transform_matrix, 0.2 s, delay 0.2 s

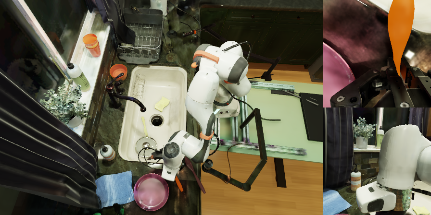R 235 494 14, -8 11 -99, -83 -55 0, 14. Camera 261 698 1221, 7 -45 -89, -99 -14 -1
matrix: 0.546 -0.834 -0.080 0.235 -0.826 -0.552 0.114 0.494 -0.140 0.004 -0.990 0.014; gripper: 0.014

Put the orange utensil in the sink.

matrix: 0.520 -0.851 -0.073 0.240 -0.843 -0.525 0.118 0.475 -0.139 0.000 -0.990 0.060; gripper: 0.000
